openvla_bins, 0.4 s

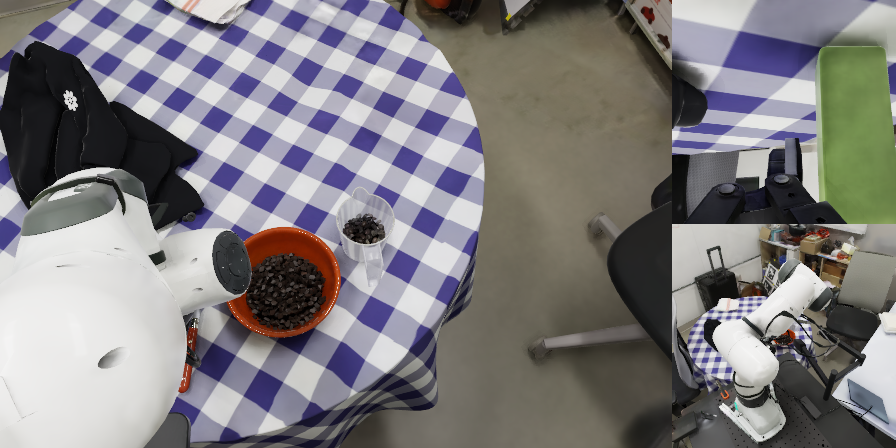R -381 100 805, -80 18 57, -12 89 -44, 54. Camera 822, 0 -44 -90

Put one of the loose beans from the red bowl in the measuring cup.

132 126 122 124 131 130 163
